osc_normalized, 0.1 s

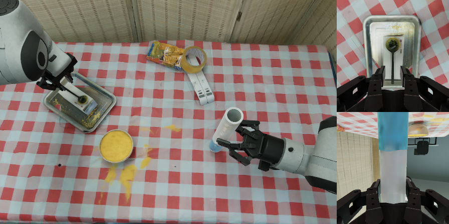R 447 -185 182, 32 95 -1, -95 32 0, 41. L 622 327 156, 0 1 -100, -84 54 0, 28. Camera 236 -36 864, 38 2 -93, 2 -100 -1

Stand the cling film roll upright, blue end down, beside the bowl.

[0.007, -0.006, -0.032, -0.007, 0.002, -0.003, 0.98, 0.000, 0.000, 0.000, 0.000, 0.000, 0.000, 0.35]
